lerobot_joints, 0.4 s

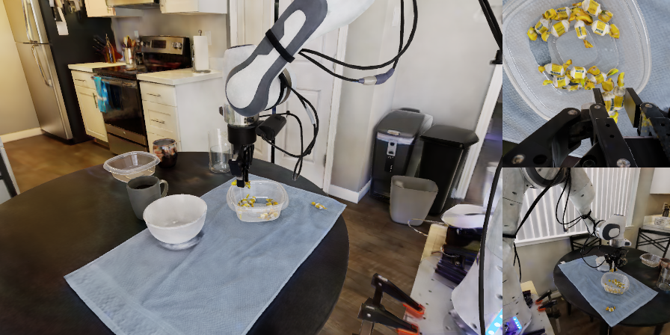R joints -7 21 4 -119 -3 141 -17, 590 -29 120, 2 1 -100, -29 96 0, 25. Camera 130 571 502, 53 -74 -41, -82 -58 -1
{"j1.pos": -6.8, "j2.pos": 21.1, "j3.pos": 4.0, "j4.pos": -119.3, "j5.pos": -2.9, "j6.pos": 140.9, "j7.pos": -16.7, "grip.pos": 29}

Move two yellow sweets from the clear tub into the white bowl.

{"j1.pos": -6.7, "j2.pos": 20.5, "j3.pos": 3.9, "j4.pos": -118.8, "j5.pos": -3.0, "j6.pos": 138.8, "j7.pos": -16.7, "grip.pos": 0}
